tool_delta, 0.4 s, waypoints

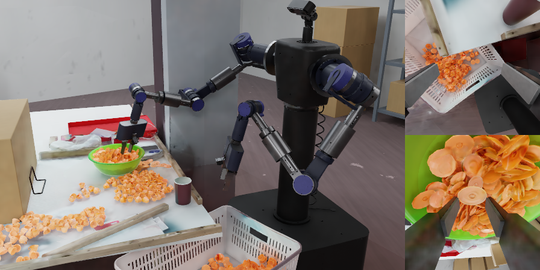R -386 804 1969, -30 95 11, -66 -12 -74, 38. L 87 748 1506, -24 97 -1, -8 -1 100, 90. Camera 913, 0 34 94, 100 0 0

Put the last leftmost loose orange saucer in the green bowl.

R494504535499504501497 L500500500500500500500
